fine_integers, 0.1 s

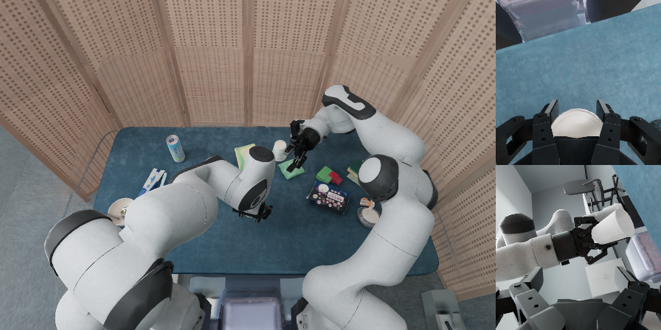R 471 -115 269, -80 60 0, -16 -21 -96, 85. L 297 13 179, -14 9 -99, 26 96 5, 46. Camera -98 -4 1145, 53 3 -85, 4 -100 -1
47071,-11526,26920,-15564,-5297,9243,8498,29747,1312,17874,-3830,-29593,-1126,4624

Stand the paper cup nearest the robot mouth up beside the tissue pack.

47084,-11531,26927,-15575,-5293,9232,8500,32765,-223,20437,-7410,-32418,-2558,4664
